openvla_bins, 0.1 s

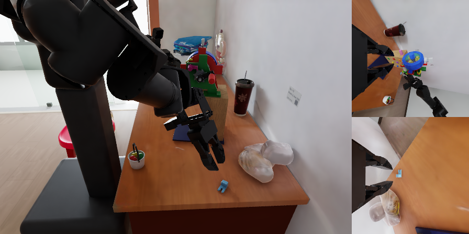R 132 151 664, 42 89 19, 58 -42 70, 38. L 3 -244 1003, 62 56 -54, -77 33 -54, 25. Camera 552, -1 -86 -51

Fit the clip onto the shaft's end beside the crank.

128 129 128 128 128 128 106 128 128 128 128 128 128 70
